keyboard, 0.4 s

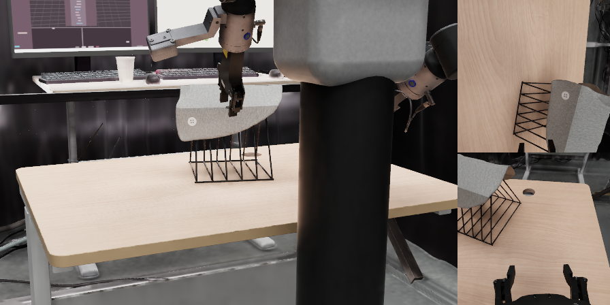R 259 186 1213, -43 56 71, 86 1 51, 70. L -1 148 1174, -8 82 57, -31 -56 76, 35. Camera 320, 0 20 98, 100 0 0

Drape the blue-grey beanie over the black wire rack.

esc
